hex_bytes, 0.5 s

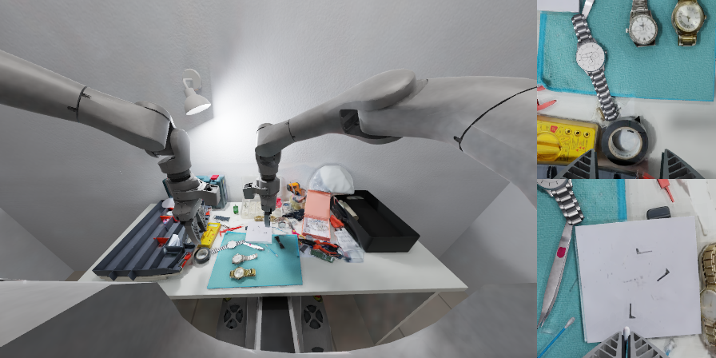R -3 512 477, 0 100 -1, 11 1 99, 3. L -245 446 367, 0 100 0, 4 0 -100, 48. Base. Camera 585, 0 50 86, 100 0 0

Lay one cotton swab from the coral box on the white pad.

A6C7578277E47FE6D9FFF800800800800800800969800800800
